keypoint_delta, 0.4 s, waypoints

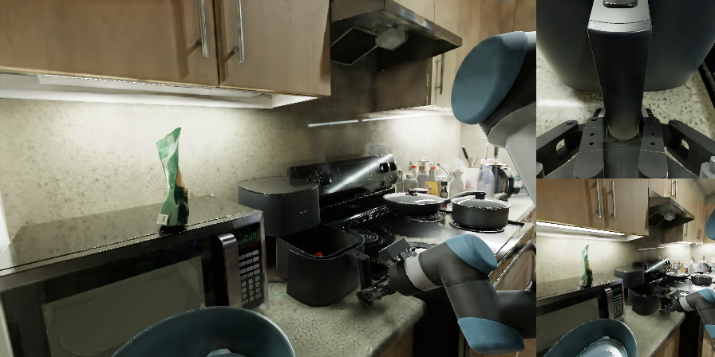R 244 413 643, -49 64 60, 78 0 63, 30. Camera 450, -1 14 99, 100 5 0

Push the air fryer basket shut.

R486460520533517507485517469
